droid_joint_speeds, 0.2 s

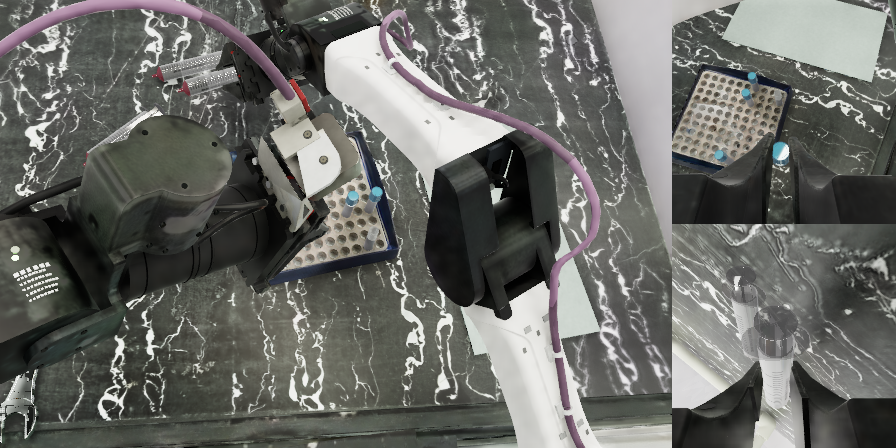R joints 32 148 130 -37 -2 94, 522 65 49, 47 32 -82, -73 -37 -57, 21. L joints -53 75 55 -2 6 2, 241 -34 227, 48 -79 -39, -85 -52 0, 14. Camera 23 15 703, 41 -13 -90, 1 -99 14

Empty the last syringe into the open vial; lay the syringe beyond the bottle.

[0.00, 0.00, -0.01, 0.00, 0.00, 0.00, 1.00, 0.00, 0.00, 0.00, 0.00, 0.00, 0.00, 1.00]
